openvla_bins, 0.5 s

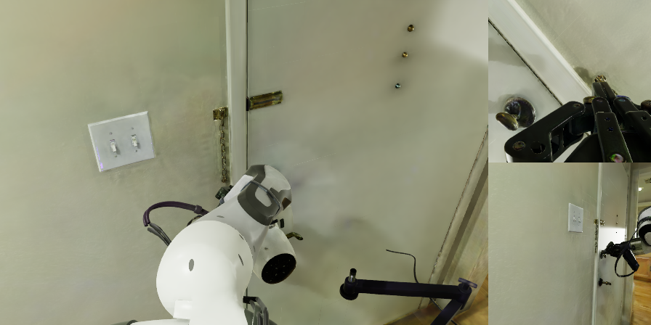R -32 71 1109, -28 -34 90, -76 -49 -43, 0. Camera 1146, 0 -80 -60

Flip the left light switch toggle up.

42 107 82 114 62 191 1
